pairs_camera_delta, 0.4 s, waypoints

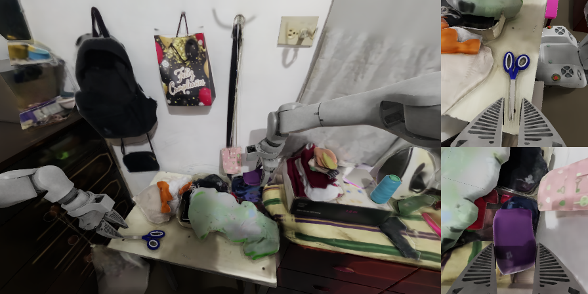R 186 135 835, -3 65 76, -7 -76 64, 84. L -398 341 719, 38 73 56, 0 61 -79, 33. Base. Camera 766, 0 -81 -59

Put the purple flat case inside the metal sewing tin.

R: position x=-29 y=+36 z=+29 rotation rx=+6.7 ry=+9.8 rz=-0.8 grip=-10 | L: position x=+0 y=+0 z=+0 rotation rx=+0.0 ry=+0.0 rz=+0.0 grip=+1 | base forward=+0 left=+0 turn_left=+0.0
